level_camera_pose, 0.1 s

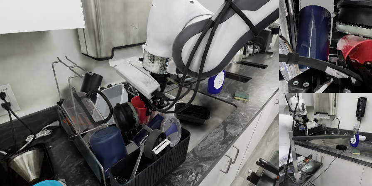R 24 306 450, -14 98 16, -62 -21 75, 4. Camera 640, -1 46 89, 100 2 0
R506576363486598516438479575004

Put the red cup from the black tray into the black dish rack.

R506577363487598515437480575003
